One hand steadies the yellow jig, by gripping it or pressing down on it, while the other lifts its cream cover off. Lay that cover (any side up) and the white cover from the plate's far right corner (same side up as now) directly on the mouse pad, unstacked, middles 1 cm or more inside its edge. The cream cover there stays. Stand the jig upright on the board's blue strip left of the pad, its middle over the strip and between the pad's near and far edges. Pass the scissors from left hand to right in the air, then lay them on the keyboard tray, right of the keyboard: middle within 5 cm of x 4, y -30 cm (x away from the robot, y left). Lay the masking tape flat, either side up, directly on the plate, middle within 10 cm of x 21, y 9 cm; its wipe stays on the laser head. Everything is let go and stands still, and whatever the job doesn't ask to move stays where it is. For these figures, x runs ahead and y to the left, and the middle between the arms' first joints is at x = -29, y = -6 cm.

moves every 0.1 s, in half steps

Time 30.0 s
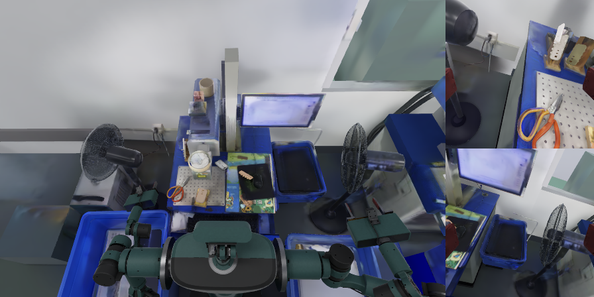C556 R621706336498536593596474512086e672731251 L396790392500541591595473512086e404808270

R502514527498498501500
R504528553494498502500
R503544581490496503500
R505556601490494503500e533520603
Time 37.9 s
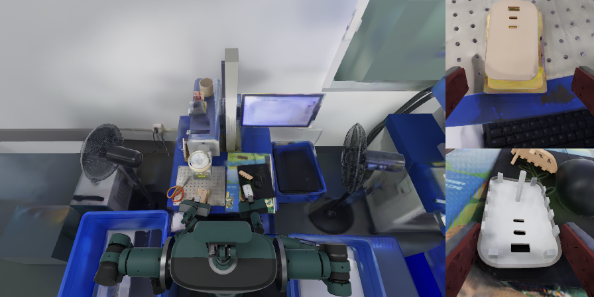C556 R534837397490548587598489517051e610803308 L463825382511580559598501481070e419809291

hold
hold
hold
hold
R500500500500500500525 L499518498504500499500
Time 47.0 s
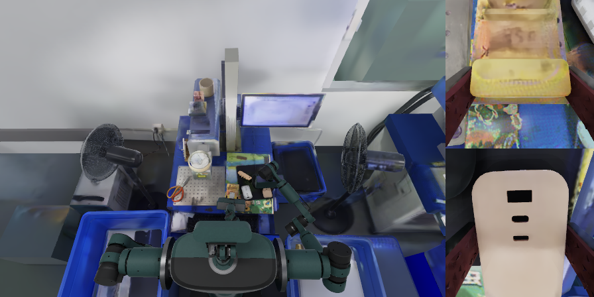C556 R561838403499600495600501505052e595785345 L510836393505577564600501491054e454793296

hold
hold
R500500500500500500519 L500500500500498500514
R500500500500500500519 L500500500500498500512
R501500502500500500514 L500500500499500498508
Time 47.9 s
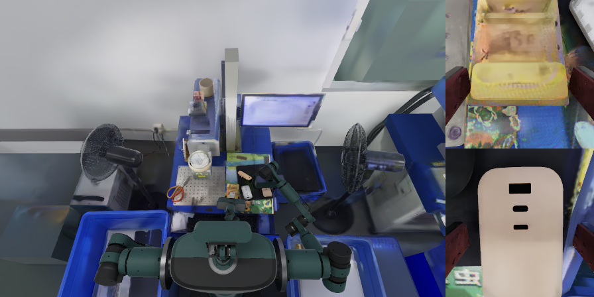C556 R561838403499600495600501505071e595785345 L510836393506577564600500491066e454793296

L494448481
R499470496 L454452487500508500500
R499440492 L413466498498514501500
R483430478521490506500 L393488507496516499500e457530470
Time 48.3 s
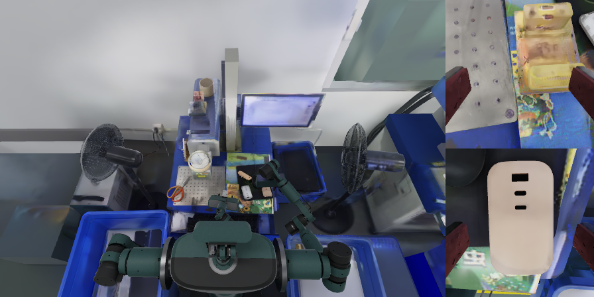C556 R561829402499600498600501507071e596785344 L497826392510577563599501483066e449796291

R465430463539480511500 L387500515497516499500e453528479
R455452451548474512500 L382506519496516499500
R451468451554472512500 L383506523494518502500
R450474449554472512500 L386502530492520502500
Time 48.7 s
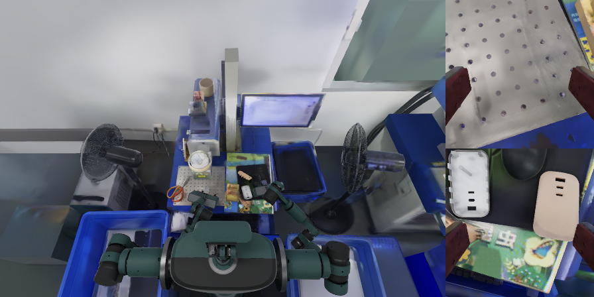C556 R551819393487593533596504527071e603796329 L473827395517580557595501469066e438802292

R451474451552472513500e566536410 L385502535490520503500
R460480460543476511500e562522426 L387500540490520503500
R471486467534482508500 L388500542487520504500
R486494481516492503500 L391500545485520507500
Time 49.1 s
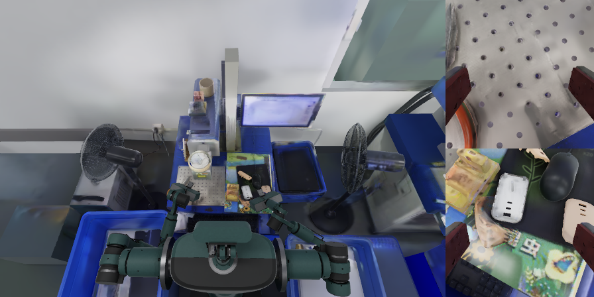C556 R543815385474579556591501542071e613801314 L449829403523586546589501455066e426804307

R498502492 L394500549485522507500
L415498542487518506500
L434496536491512505500
L468498519497506503500
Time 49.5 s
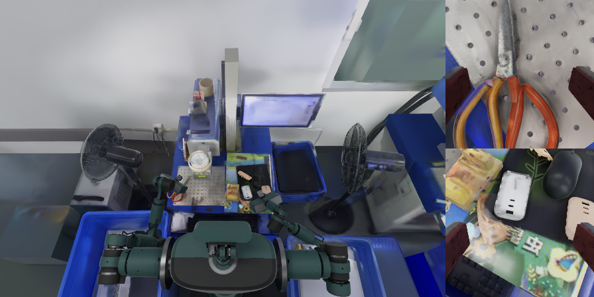C556 R543815385474579556591501542071e613801313 L432829410523591535583500445066e414802322

L489496506
hold
hold
hold
L504514511500500500478
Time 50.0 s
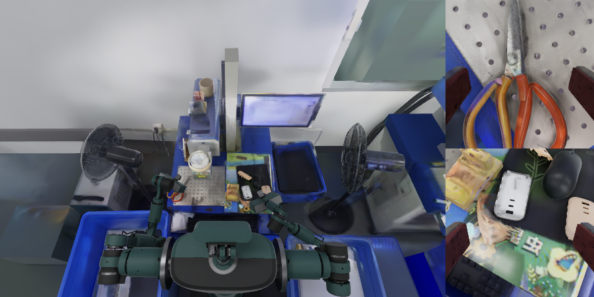C556 R543815385474579556591501542071e613801313 L432830411523591535583500445060e413801322

L509528520500500500478
L509536520500500500490
L507540517
L504534507
